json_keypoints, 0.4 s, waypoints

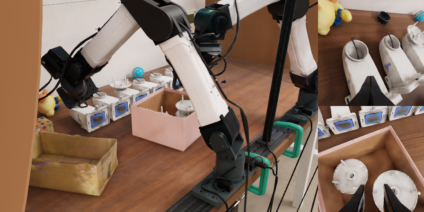R 265 95 158, 66 -17 -73, -27 -96 -1, 22. L 518 264 108, 64 -54 -55, -38 -84 39, 0. Camera -289 807 480, 61 -69 -40, -75 -66 -1
{"right": {"points": [185.5, 115.3, 245.8, 270.5, 114.9, 158.6, 259.3, 74.3, 158.0]}, "left": {"points": [440.8, 328.3, 173.9, 513.9, 255.1, 112.3, 521.5, 272.0, 104.6]}}

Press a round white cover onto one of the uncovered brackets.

{"right": {"points": [182.2, 115.0, 227.9, 267.0, 110.8, 140.6, 255.6, 71.0, 141.3]}, "left": {"points": [437.3, 331.4, 192.7, 512.2, 256.3, 135.6, 520.4, 272.9, 128.1]}}
